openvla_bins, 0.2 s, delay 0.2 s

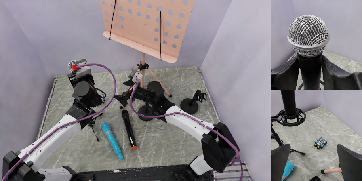R -74 -5 767, -89 -37 28, 46 -73 50, 87. L -265 -73 705, -55 -73 41, 83 -42 36, 38. Camera 924, -2 -57 -82

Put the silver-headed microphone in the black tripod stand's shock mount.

128 128 128 128 128 128 255 129 134 136 128 129 128 0
